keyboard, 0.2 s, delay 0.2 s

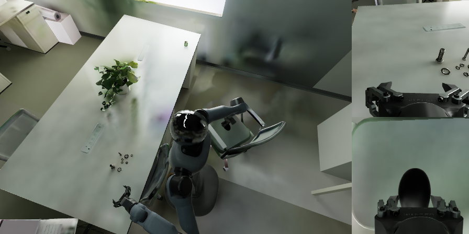R 540 1627 872, 17 98 10, -84 19 -51, 66. L -409 1315 167, -65 61 45, 55 -3 83, 103. Camera 1448, 0 86 52, 100 0 0

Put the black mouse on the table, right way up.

R> a26 r34 w10 i1 e4 x40
